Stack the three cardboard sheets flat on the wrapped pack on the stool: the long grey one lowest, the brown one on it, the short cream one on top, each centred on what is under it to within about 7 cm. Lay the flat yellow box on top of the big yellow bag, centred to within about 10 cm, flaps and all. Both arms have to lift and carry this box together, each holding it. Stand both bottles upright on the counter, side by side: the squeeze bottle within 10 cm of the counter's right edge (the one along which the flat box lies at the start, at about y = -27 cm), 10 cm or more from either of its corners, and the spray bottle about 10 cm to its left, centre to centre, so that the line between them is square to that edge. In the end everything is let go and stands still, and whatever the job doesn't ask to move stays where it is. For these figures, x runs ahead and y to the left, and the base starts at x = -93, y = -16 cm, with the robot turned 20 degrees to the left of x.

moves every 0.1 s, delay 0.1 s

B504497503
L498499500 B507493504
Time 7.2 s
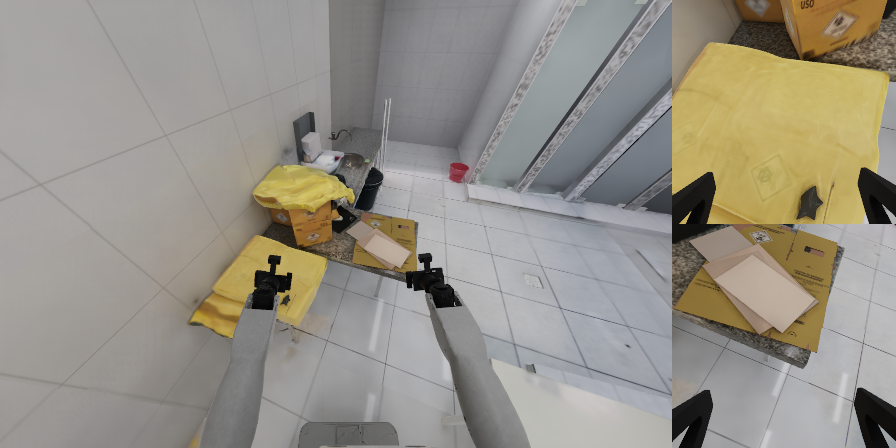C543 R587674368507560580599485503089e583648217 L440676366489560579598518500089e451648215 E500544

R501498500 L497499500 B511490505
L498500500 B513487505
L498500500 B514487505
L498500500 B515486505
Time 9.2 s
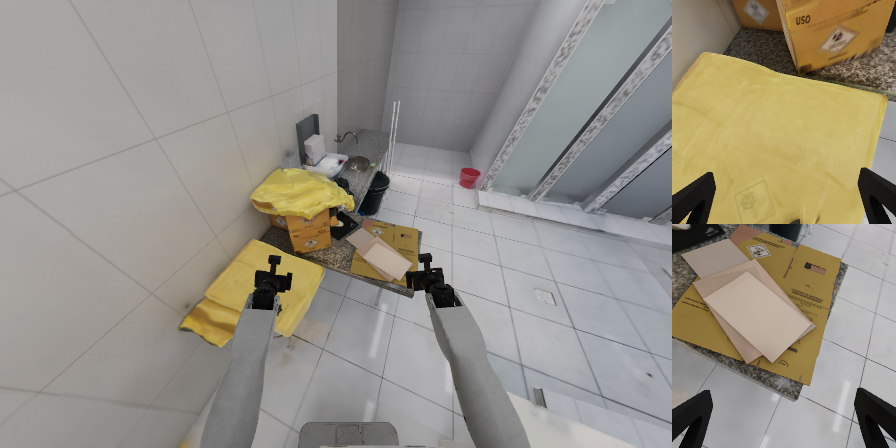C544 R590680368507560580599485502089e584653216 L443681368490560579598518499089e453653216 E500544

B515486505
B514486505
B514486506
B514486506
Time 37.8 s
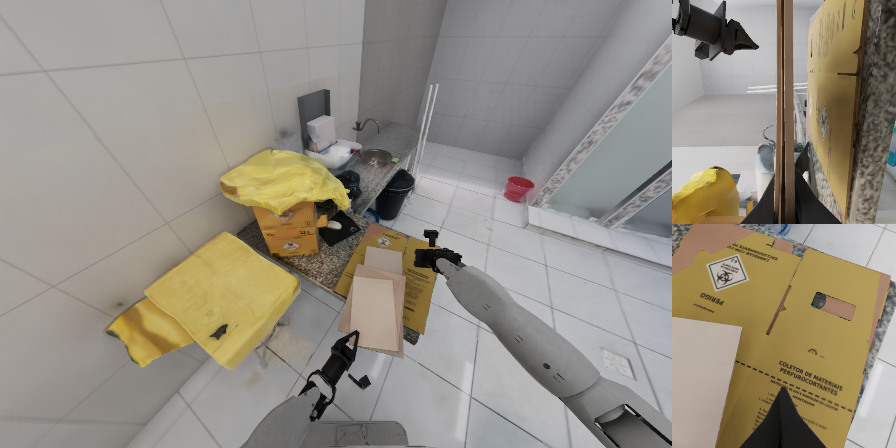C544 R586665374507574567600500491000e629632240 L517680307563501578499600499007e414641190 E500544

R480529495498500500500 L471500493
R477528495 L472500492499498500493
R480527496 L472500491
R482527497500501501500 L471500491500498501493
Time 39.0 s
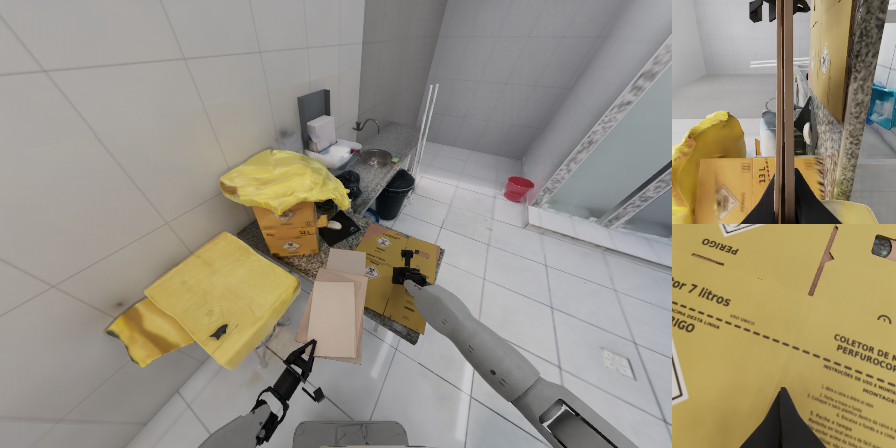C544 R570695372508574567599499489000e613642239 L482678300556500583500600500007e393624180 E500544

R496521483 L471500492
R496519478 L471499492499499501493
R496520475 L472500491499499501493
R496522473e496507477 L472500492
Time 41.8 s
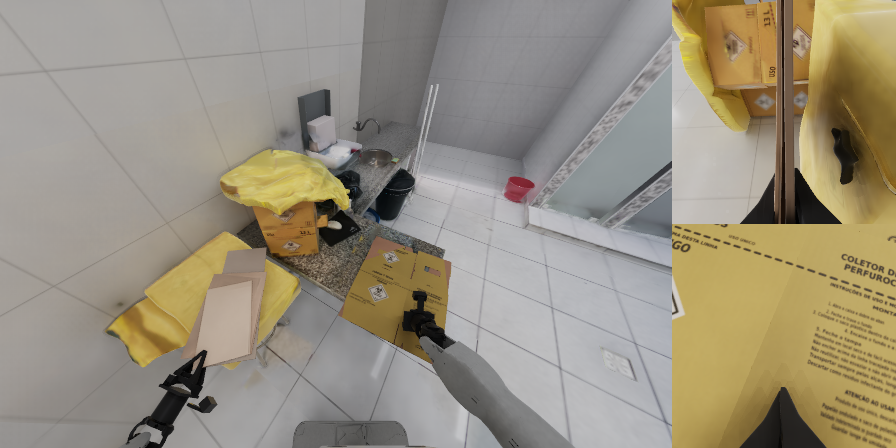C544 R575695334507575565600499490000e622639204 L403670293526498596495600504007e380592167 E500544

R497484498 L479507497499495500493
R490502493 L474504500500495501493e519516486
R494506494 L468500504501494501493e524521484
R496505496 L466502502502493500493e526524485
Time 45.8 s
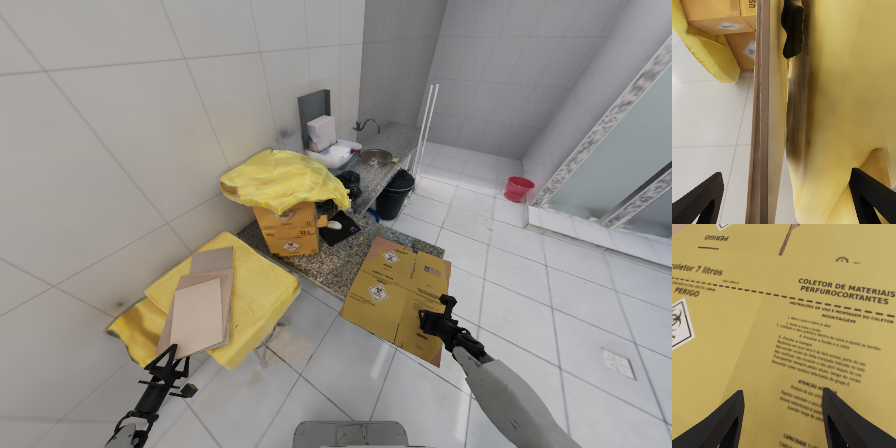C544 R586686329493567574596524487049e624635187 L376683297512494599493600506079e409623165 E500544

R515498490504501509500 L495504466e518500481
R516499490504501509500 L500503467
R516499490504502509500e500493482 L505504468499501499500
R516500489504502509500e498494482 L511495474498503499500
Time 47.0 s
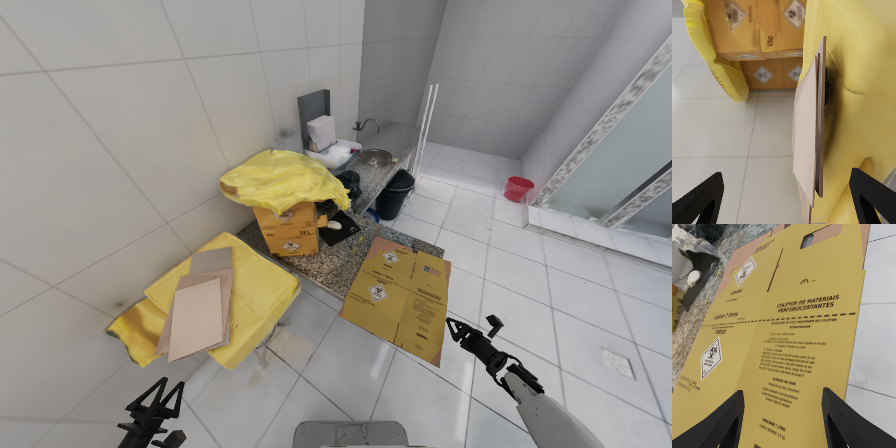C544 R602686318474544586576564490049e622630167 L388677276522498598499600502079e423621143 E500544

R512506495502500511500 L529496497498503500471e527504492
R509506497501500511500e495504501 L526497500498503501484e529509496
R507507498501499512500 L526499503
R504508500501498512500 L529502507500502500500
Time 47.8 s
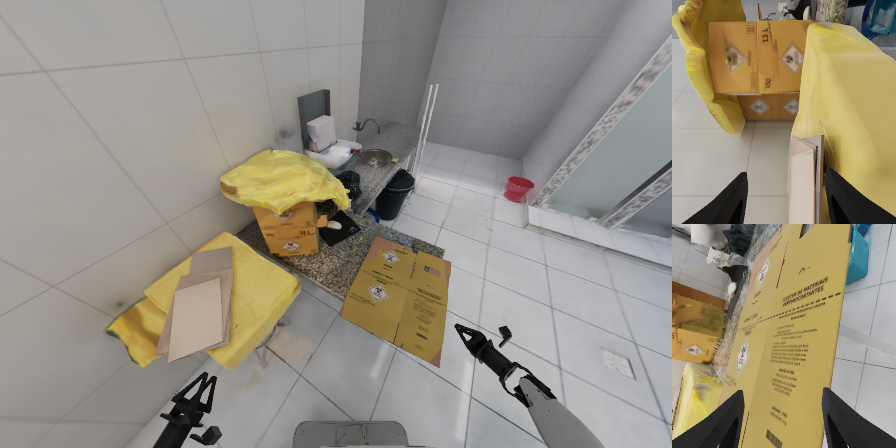C544 R608691315458529586551586495049e621631169 L412677279529500596501600500048e437625141 E500544

R501510506500497511500 L526505510
R501508506500497511500 L523504510500502502500
R502508507500497511500 L523504511
R501508507501497511500 L524504511500502501500e523511508
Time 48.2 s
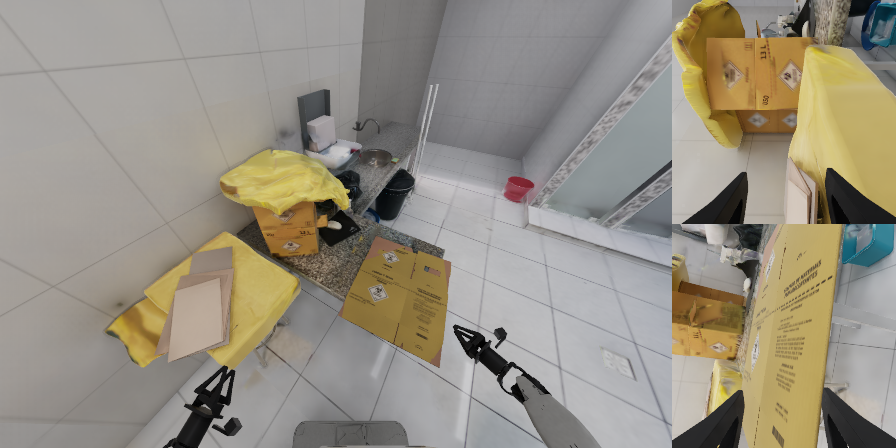C544 R607695315451523584537593497049e621634174 L422679283531500595501600500048e442627143 E500544

R502509507501497511500 L525504511e525512508
R502509507500496511500 L525504512
R502508507500496510500 L525505511499501501500
R503507508500497510500e499507521 L523504511
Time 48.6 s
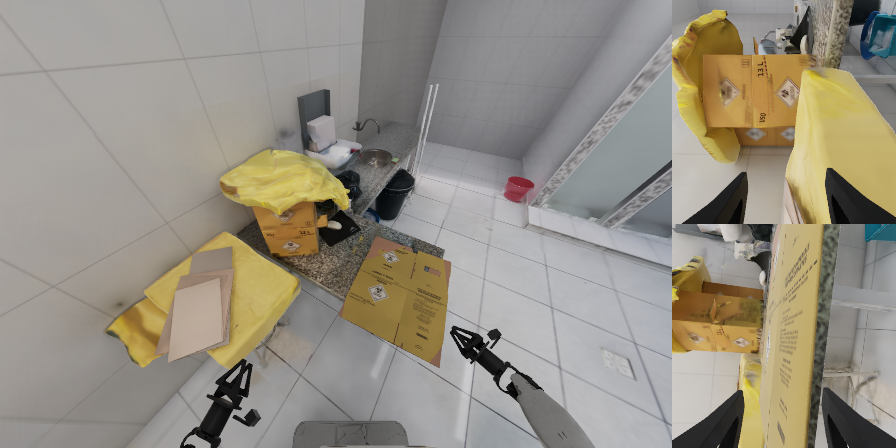C544 R607700316442512581519598499049e621637181 L435681287533500594502600499048e449631145 E500544

R503507508500497511500 L523504511500502501500
R501508507500497511500 L524504511
R501509507500497511500 L524505512e517508509
R502504507501499506500 L526506513500501501500
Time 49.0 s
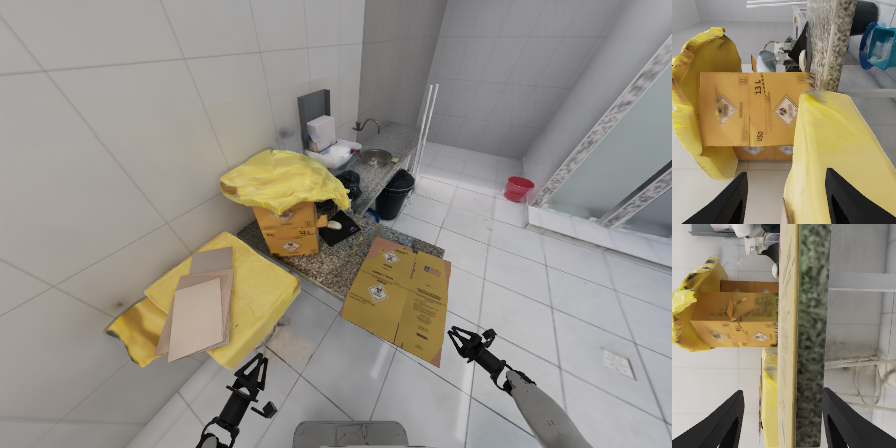C544 R607704317437503577504600499049e621639189 L445682292536500593501600500048e452633148 E500544

R503500507e509497509 L530506514500502501500
R500497504e511495505 L531507515
R501499502 L518505510
R505496504 L519505510500501501500e504505507
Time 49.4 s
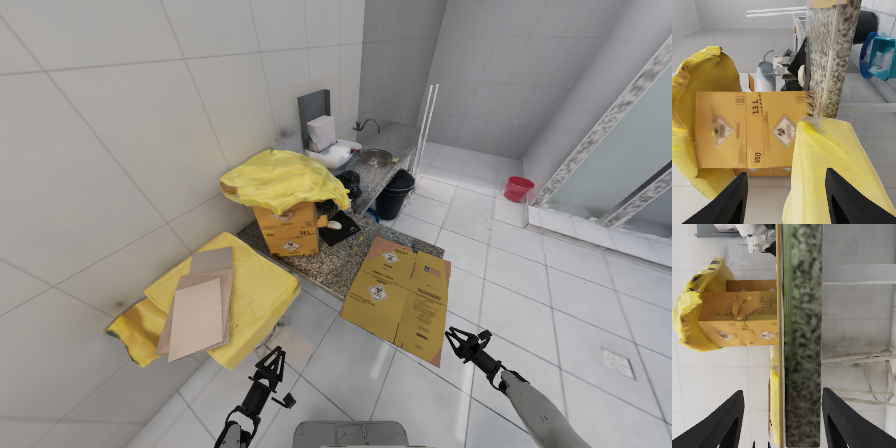C544 R606706317436501577500600499049e622639192 L458684297538499593502600500048e457636151 E500544

R503497504 L524507512500502502500e501506509
R500499502 L530509514499503502500
Re510495503 L518504512
Re511494503 L514502511
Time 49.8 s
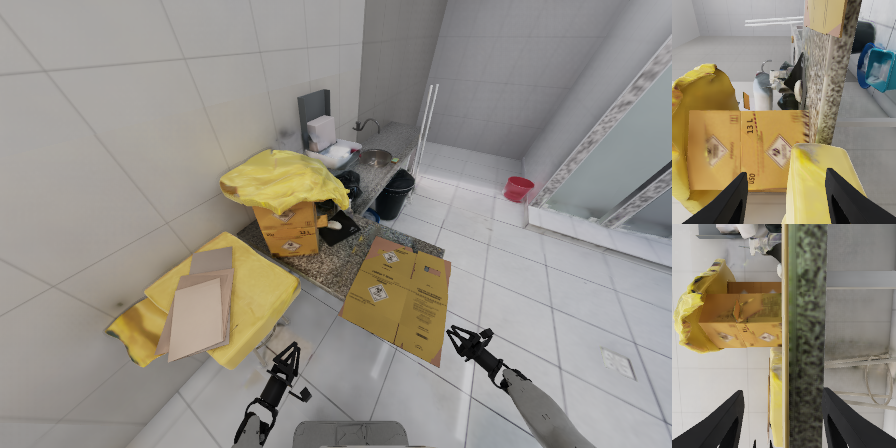C544 R607705318437500577500600500049e623639192 L469687300541500591501600500048e458638154 E500544

L518505511500501501500e501505509
R502498501 L525508511e500506510
R498500500 L526507512
R498501499 L519506513500501502500
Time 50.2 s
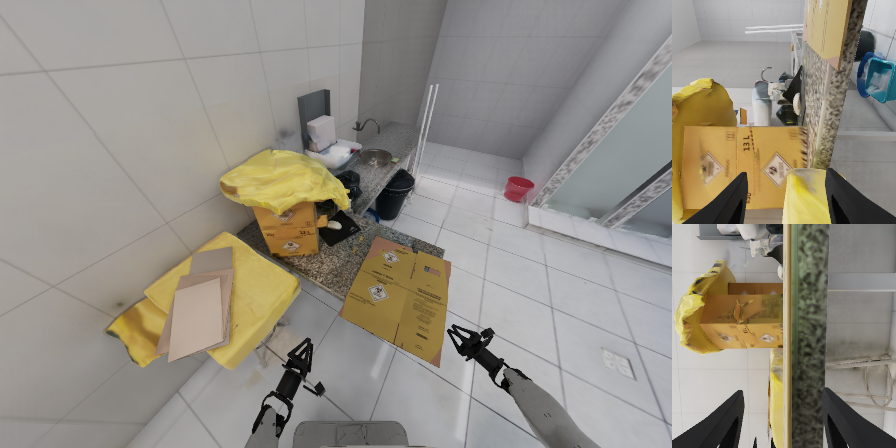C544 R608704319437500577500600500049e625637193 L479688304542499591502600500048e460640157 E500544

L520507513
Re508496503 L526509512500502501500e502508514
Re508495503 L526509512e500508514
L523510512500502501500
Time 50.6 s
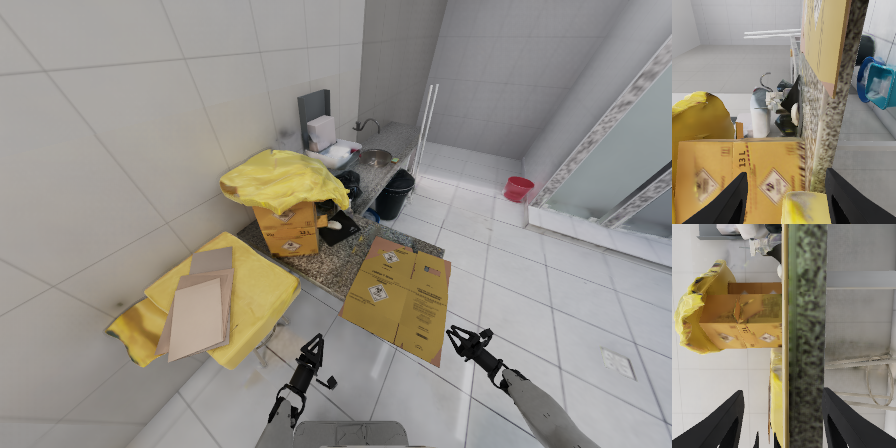C544 R607705318437501577500600499049e626637193 L490691307544499590502600500048e461643162 E500544

L517510513500502502500
L521511512
R498501500 L524510512500502501500
R500501500 L528512512e504508518
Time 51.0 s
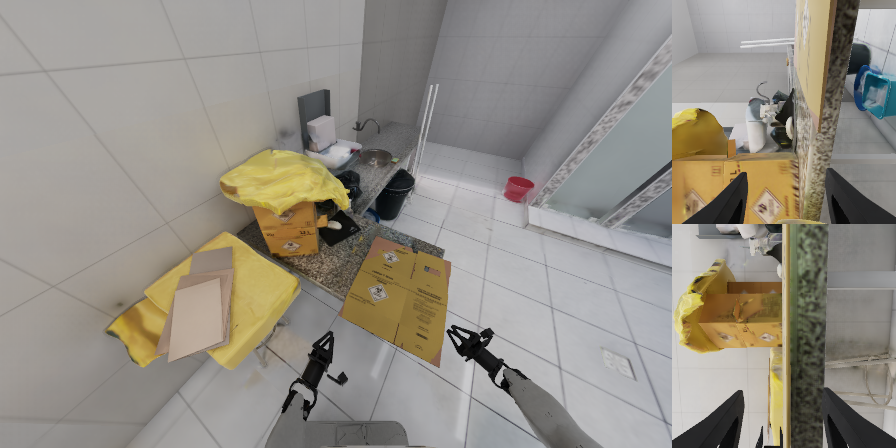C544 R608704319436501577500600500049e627636193 L498696311546501589500600499048e462645167 E500544

L526512512501501501500e501508519
L521511511501502501500
Re506496502 L511509511
Re506496502 L509506510500501501500
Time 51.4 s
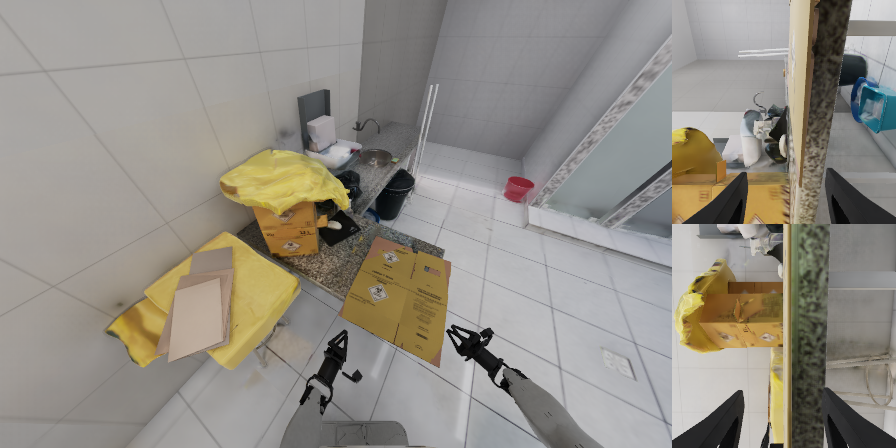C544 R607704319437500577500600500049e627636194 L509701313548501588501600498048e463648173 E500544

L511504508e500504511
L511502507e498504510
L507502506
R498501499 L500504507
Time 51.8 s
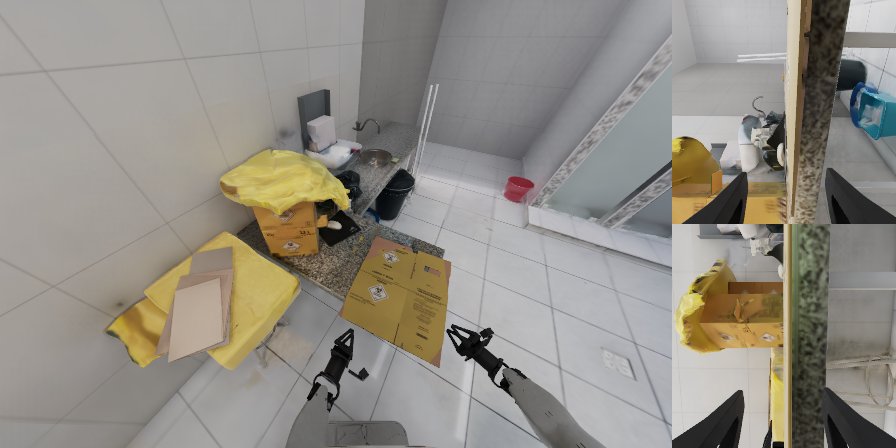C544 R608704319437500577500600500049e628635194 L515702315549501587501600498048e463649176 E500544

L501504507
L504503506501501501500
L505501506e497503508
L504500505e496502507
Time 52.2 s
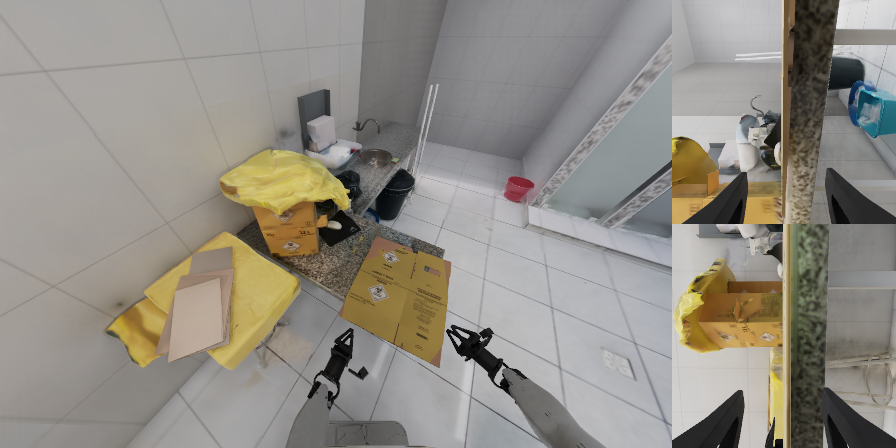C544 R607704319436500577500600500049e629635194 L515705316549501587501600498048e463649178 E500544

L500499504
Re504498502 L494500505
Re504498502 L495501504
L497500504
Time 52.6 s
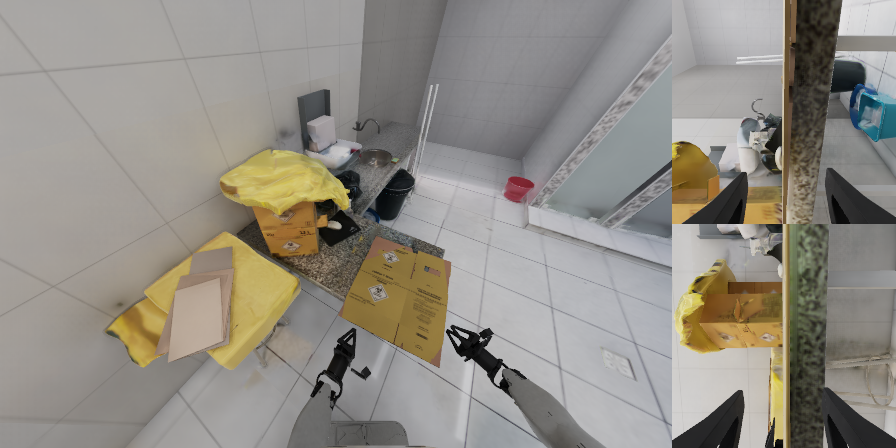C544 R607705318436500577500600500049e629635194 L517705316550501587501600499048e462650179 E500544

L499499503
L500499502
hold
hold
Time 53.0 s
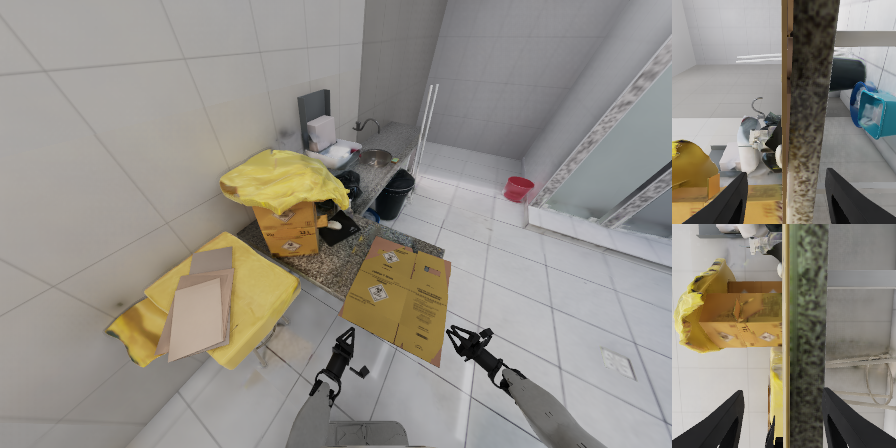C544 R607704319436500577500600500049e629635194 L516705317550501587500600499048e462650179 E500544

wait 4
R494500507499499500487 L506499508500500500487
R487500515499499500487 L511498517500500500487
R485499519500499500492 L513496522501500500494
R487498517 L512496520
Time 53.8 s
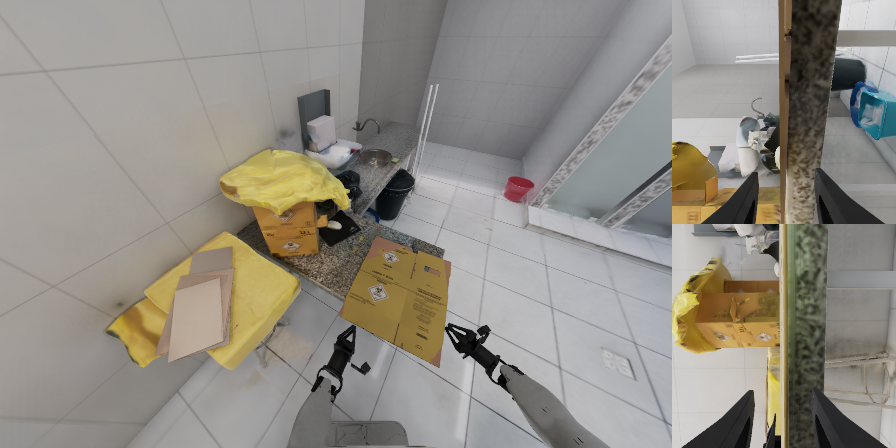C544 R606705321436502577501600499036e629635196 L517705319550501587500600499035e464651181 E500544

R487501512 L510498514e497504515
R492503505 L505501507e493503509
R494504503 L503503505
R494503505 L497504507
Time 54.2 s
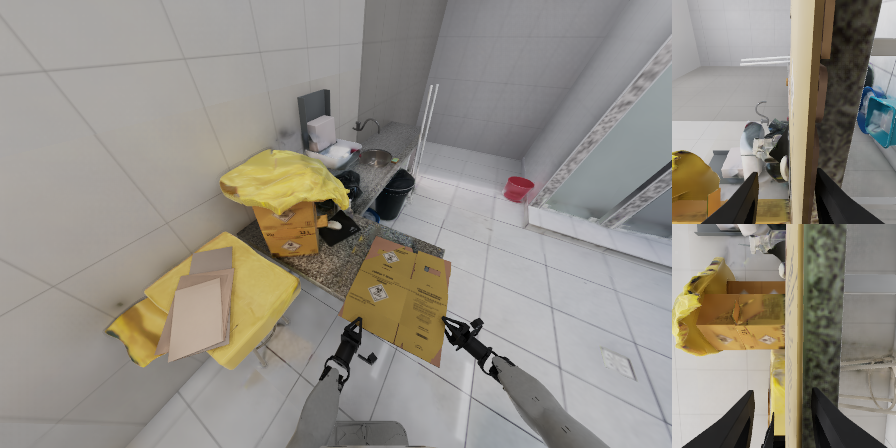C544 R602703327436500577500600500036e627637200 L524702326550499586501600501035e465652188 E500544

R493502506 L500504506
R493501506 L502501507
R493502505 L502501507
R493502505 L503501507e494502509
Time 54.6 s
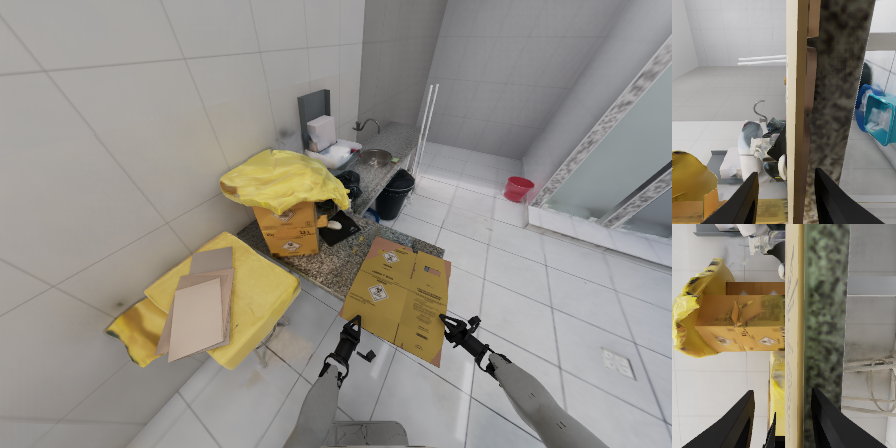C544 R600703329436500577500600500036e626638201 L523703328550500587500600500035e465653190 E500544

R494502503 L503501505e493502507
R496502501 L502500502
R497503499 L495503501
R497503499499500500464 L496504499499500500465
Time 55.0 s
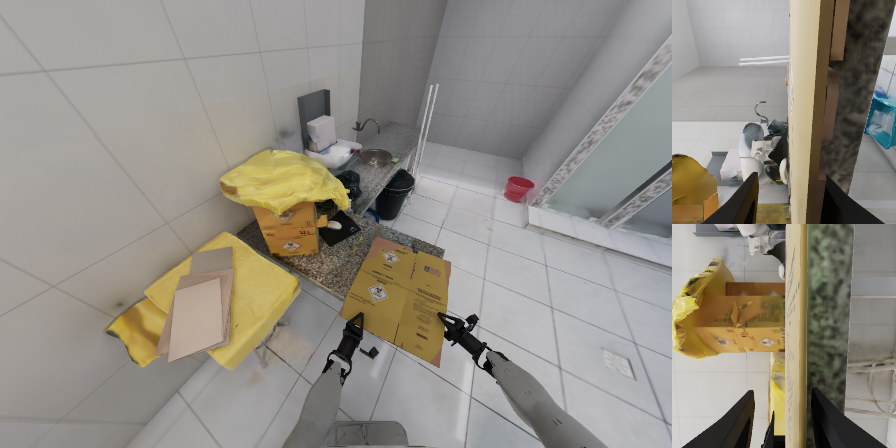C544 R599703330436500577500600500036e625638202 L526702330550499587501600501035e464653192 E500544

R497503499499500500464 L497503499499500500465
R498502499500500500479 L498502500499499500480
R499501499
hold
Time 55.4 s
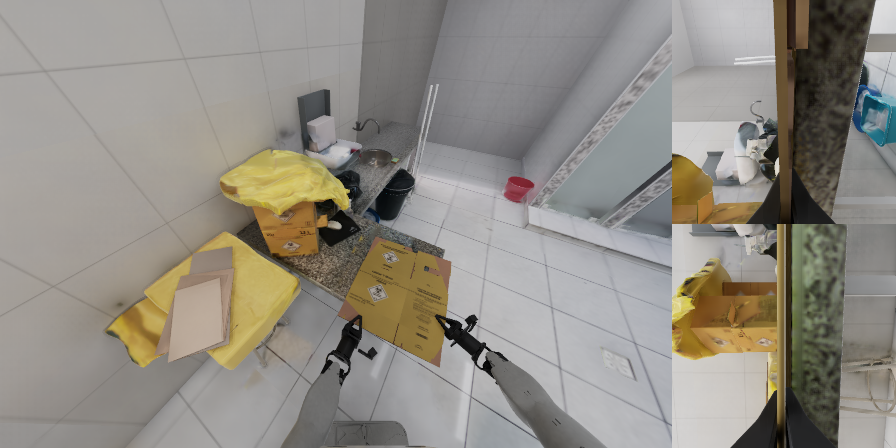C544 R599704330436501577501600499004e625639202 L525704330550501587500600499003e464653192 E500544

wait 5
R500490499 L499490500
R500481500 L499480500
R499461500 L501461500
R500450499 L501449499
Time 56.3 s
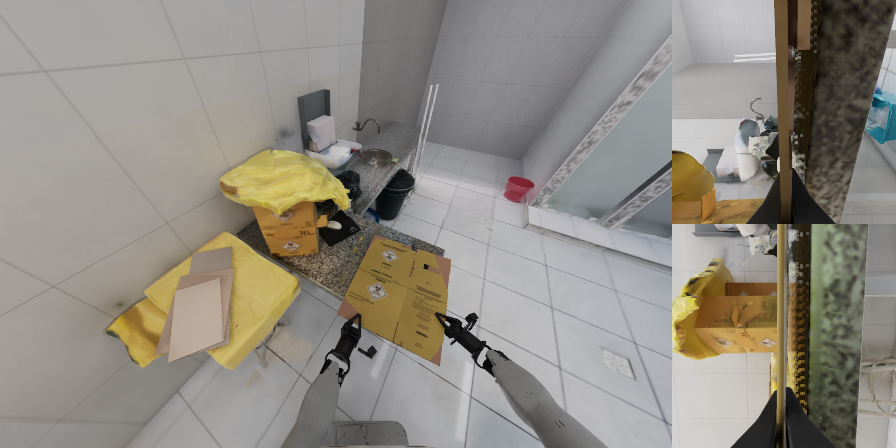C544 R598699331436501577501600499004e626638199 L524700330549502587500600497003e463653190 E500544

R500442498 L501440499e485497485
R498442498 L501440499e484497488
R498443498 L499442499
R497443498 L500441499
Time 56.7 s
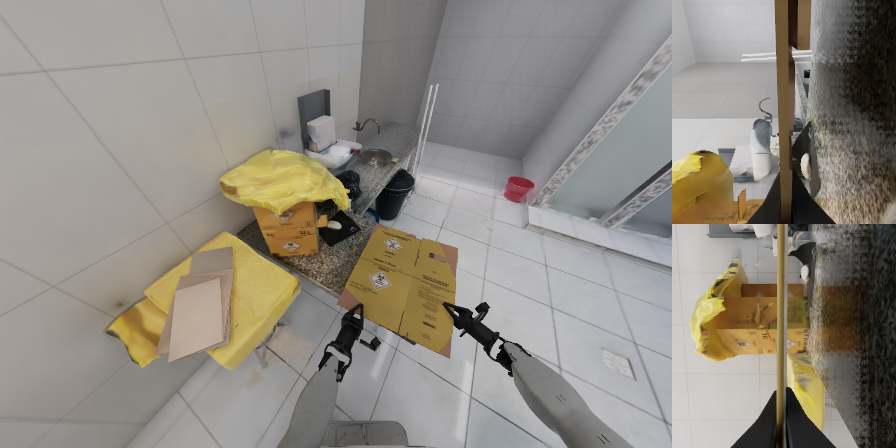C544 R598677332436501577500600499004e633631191 L524677331549502587500600497003e459651184 E500544

R498443498 L500442498
R497443498 L501441499
R497443498e507489487 L500441499e492500501
R497443498e503493488 L500441499e491501504
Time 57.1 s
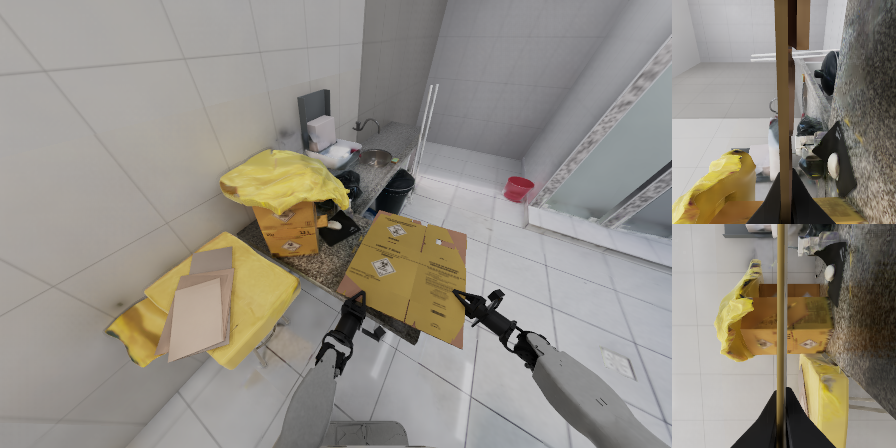C544 R598654332436501577501600499004e639624186 L523655331549502587500600497003e458651182 E500544

R497443499 L499441500
R497444500 L500440501
R494443502e502498499 L497440503
R492442505e498503504 L495440505
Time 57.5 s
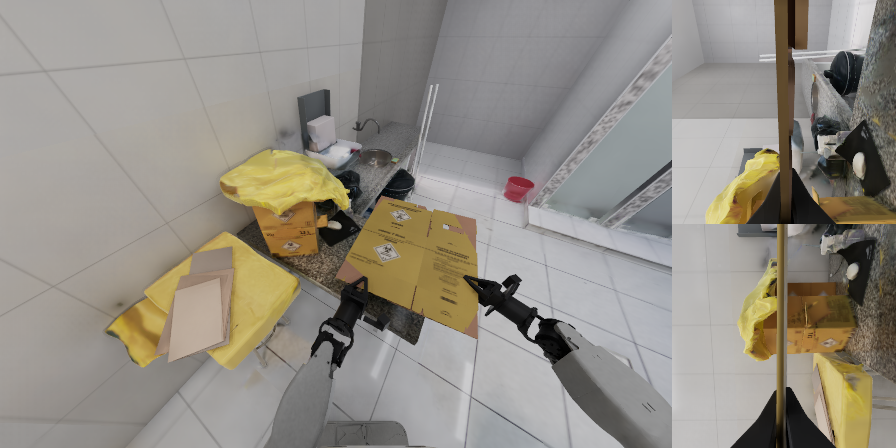C544 R597632332436502577501600498004e641621183 L522632331549502587500600497003e456651184 E500544

R486443510 L488440510
R481445514 L483441513503501501497e494507533
R476447518e423570539 L478447517e490506538
R478458517e408576542 L475449519503500500497
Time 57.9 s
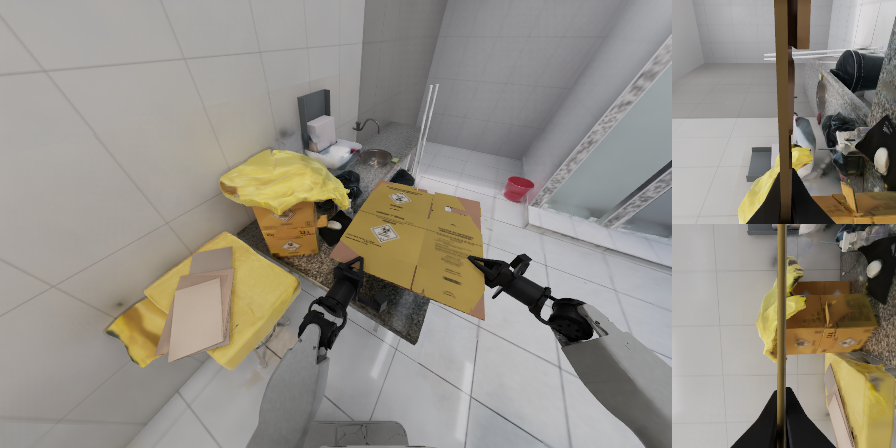C544 R592615335436503577501600497004e641623186 L518615334549504587499600496003e457653192 E500544

R477465518e397574549 L482468513
R477466521e417549548 L483474512504498499497
R474464523e430537551 L479475513503498499497
R470463525e443528552 L476471515503498499497
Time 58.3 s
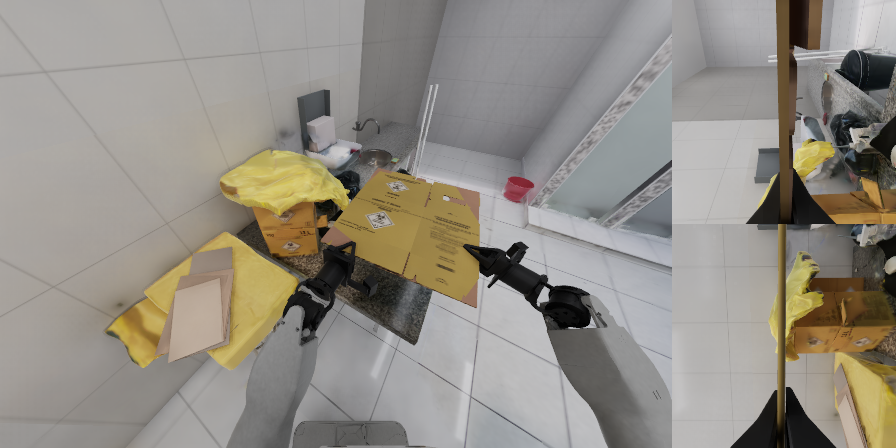C544 R586605339435501576500600499004e622639195 L511604340551504586499600496003e455654203 E500544

R472464525e462518549 L477469515503498500497
R475468522e479509541 L480472514
R480473518 L483475513e488497524
R482476514 L484477512e486497524
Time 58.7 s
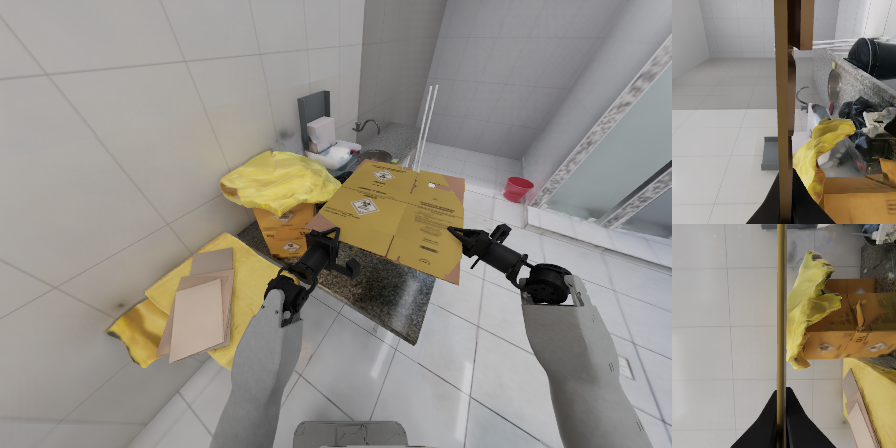C544 R575597346436501576500600498004e608648209 L501596345548503588500600497003e452655209 E500544

R483478514501499500496 L484478512
R482478514e487501530 L484478512
R483477514e484501530 L485478512
R482477514 L484478513
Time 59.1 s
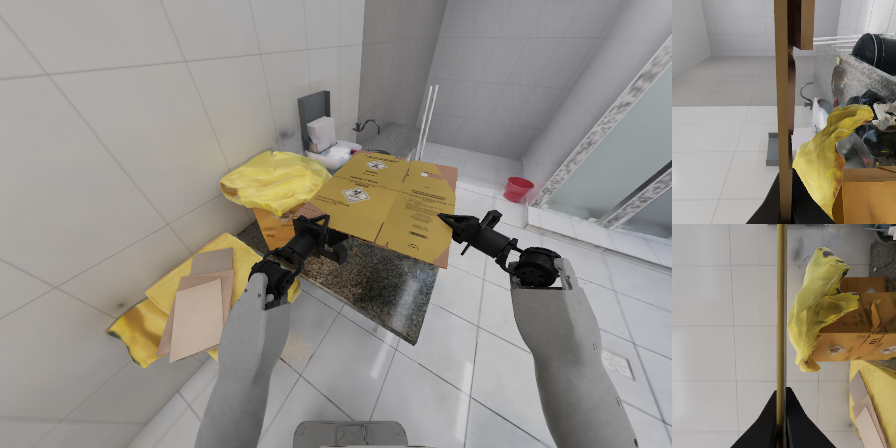C544 R568590351435501576500600499004e606648219 L494590350548503587500600497003e448654218 E500544

R481478514 L484478513
R482478514 L484478513
R482478514 L484478513
R482478514 L484478513
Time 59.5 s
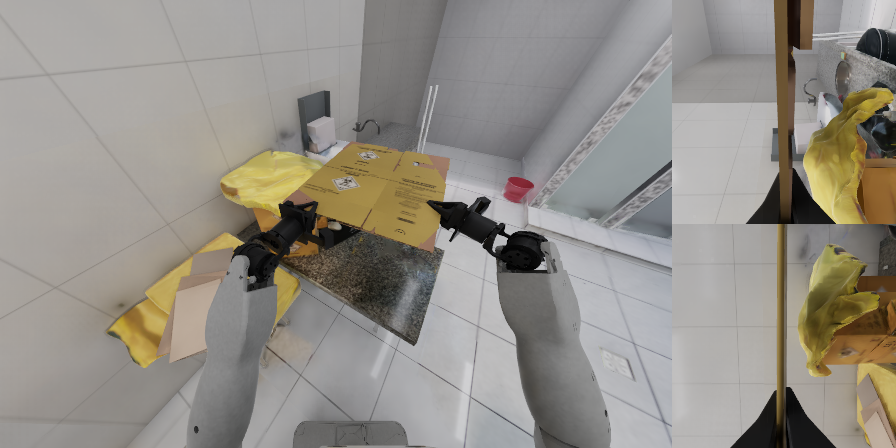C544 R561584356435501576500600499004e602649228 L487584355548503587500600497003e445653226 E500544

R482478514 L484478513
R489485509 L491485507e488493513
R497491503 L499492502e492496505
R501497500 L503496499
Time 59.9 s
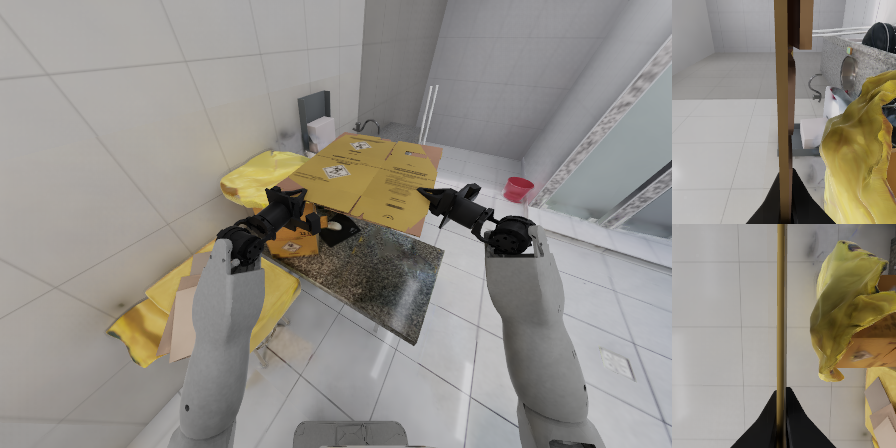C544 R554577361435500576500600500004e599647238 L480577360548502588500600498003e441651234 E500544

L502498499
L503498499
L503498499
L502498499
L502498499
L501498499
L501498499
L501498499
L501498499
L501498500
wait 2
B506500505
B511500510
B516500515
B519500516
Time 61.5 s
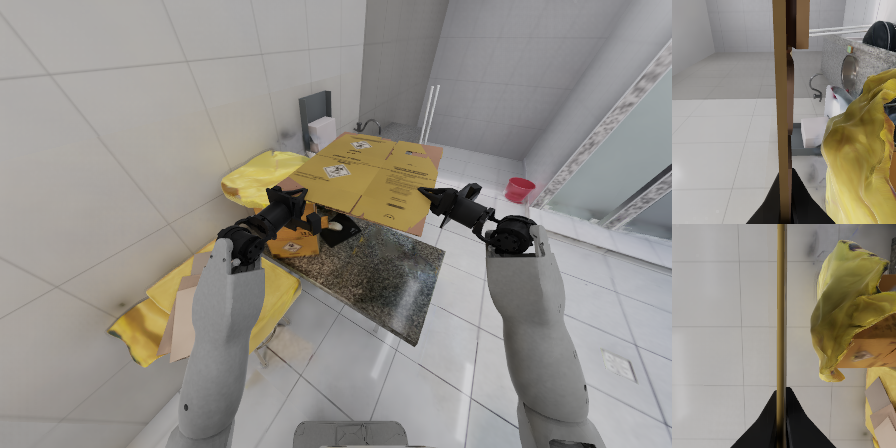C544 R554577362435500576500600500004e599647239 L480576360548502588499600499003e440651235 E500544

B520500517
B520501517
B519501516
B519501516
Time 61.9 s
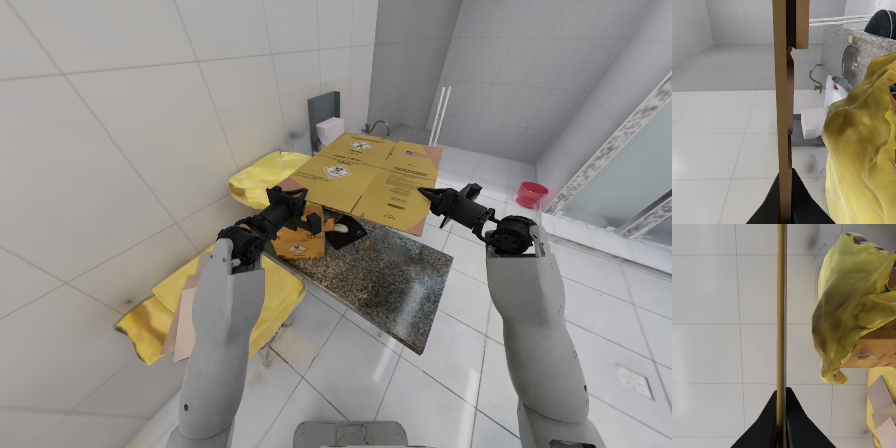C544 R555577363435500576500600500004e600647240 L481576361548502588499600498003e441651236 E500544

B519501517
B520501517
B520501517
B520501517
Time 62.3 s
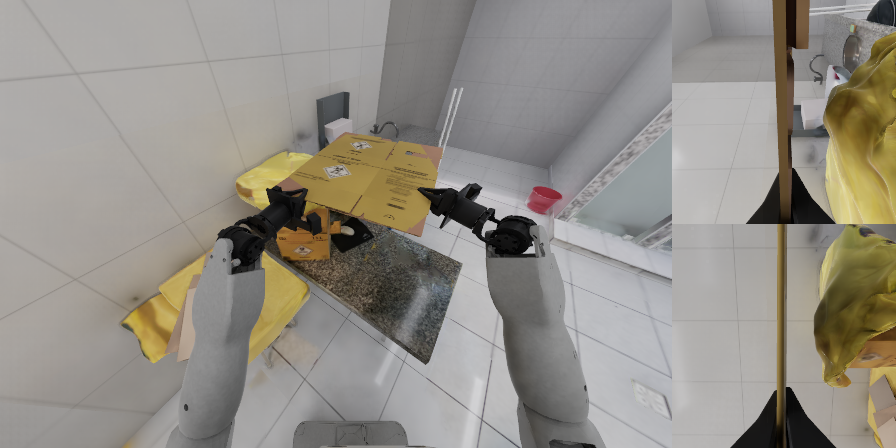C545 R553577362435500576500600500004e597648238 L479577360549502587499600498003e439651235 E500544

B520501516
B520501516
B520501516
B520501516
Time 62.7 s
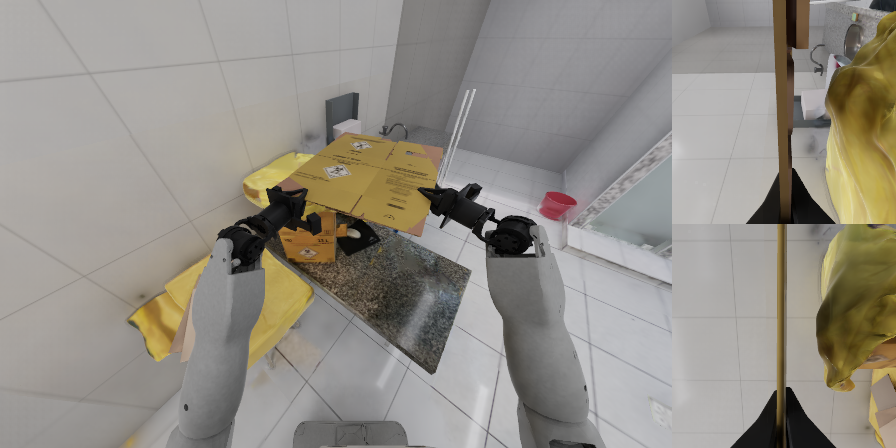C544 R556577361435500576500600500004e601648238 L482577359548502587499600498003e442651234 E500544

B520501517
B519501517
B519501517
B519500516
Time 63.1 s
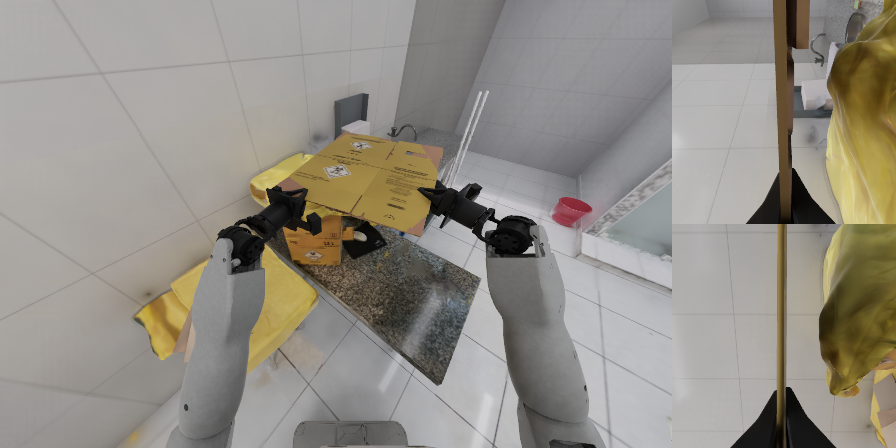C544 R554575365435500576500600500004e599645242 L479575363548502588499600498003e440649237 E500544

B520500516
B520500516
B520501516
B520501517
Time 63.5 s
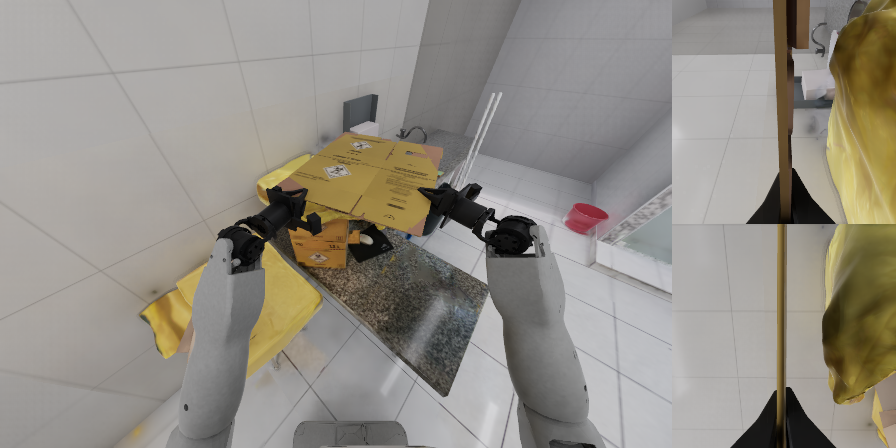C544 R554577362434500575500600500004e599647240 L479577360548502588499600498003e440651235 E500544

B520501517
B520501517
B520501516
B520501516
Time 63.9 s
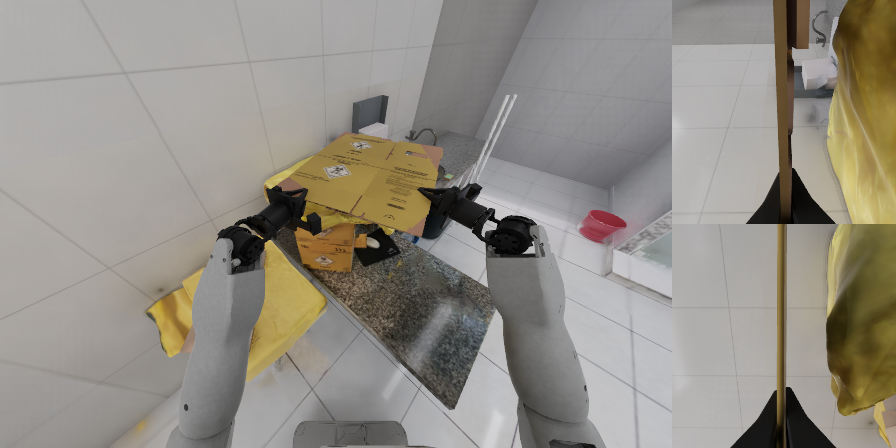C544 R556577361435500576500600500004e600647238 L482576359549502587499600498003e442651234 E500544

B520501516
B519501517
B519500517
B519500517
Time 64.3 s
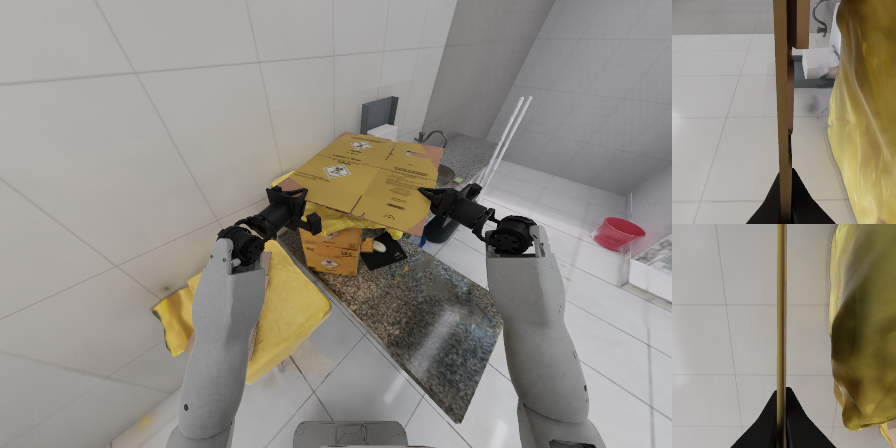C544 R554574363434500575500600500004e600645241 L480574360547502588499600498003e441648235 E500544

B520500517
B520501516
B520501516
B520501516
